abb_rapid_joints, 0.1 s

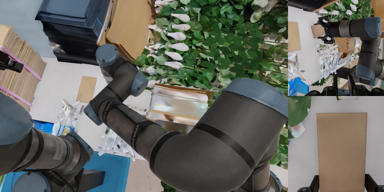R joints -32 -123 -98 -49 90 134, 444 161 5, 0 0 -100, -97 -24 0, 74. L joints -30 -92 -95 -135 66 71, 348 419 324, 0 -82 -57, 0 -57 82, 20. Camera 127 -17 899, 32 6 -95, 17 -98 0
T_ROB_R: MoveAbsJ [-31.8,-123.2,-97.6,-49.2,90.1,134.0], vmax, fine, tool0;
T_ROB_R: g_MoveTo 73.5;
T_ROB_L: MoveAbsJ [-30.1,-91.7,-94.8,-134.7,66.0,71.2], vmax, fine, tool0;
T_ROB_L: g_MoveTo 20.0;

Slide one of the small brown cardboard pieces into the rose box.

T_ROB_R: MoveAbsJ [-31.9,-122.8,-97.8,-48.8,90.4,133.9], vmax, fine, tool0;
T_ROB_R: g_MoveTo 62.1;
T_ROB_L: g_MoveTo 20.5;
